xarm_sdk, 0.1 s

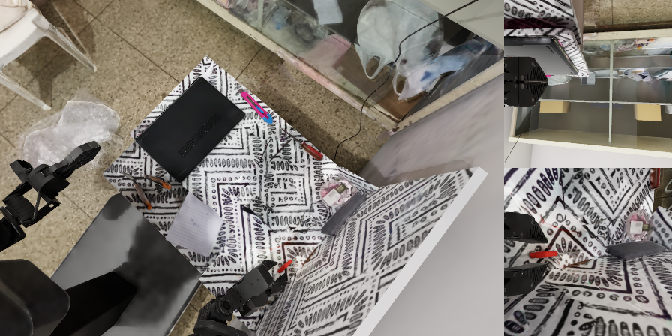R 295 -462 73, 48 -36 -80, -33 -92 21, 31. L 296 192 124, 97 -18 -17, 17 -2 99, 0. Camera 388 -315 861, 15 11 -98, 55 -83 0
right.set_servo_cartesian([295.4, -461.6, 72.8, 165.5, -34.3, -11.6])
right.set_gripper_position(245)
left.set_servo_cartesian([295.5, 192.2, 123.7, 99.7, 0.4, 79.6])
left.set_gripper_position(0)

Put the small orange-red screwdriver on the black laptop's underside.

right.set_servo_cartesian([299.3, -464.8, 64.8, 165.5, -34.3, -11.5])
right.set_gripper_position(238)
left.set_servo_cartesian([295.5, 192.2, 123.6, 99.6, 0.3, 79.6])
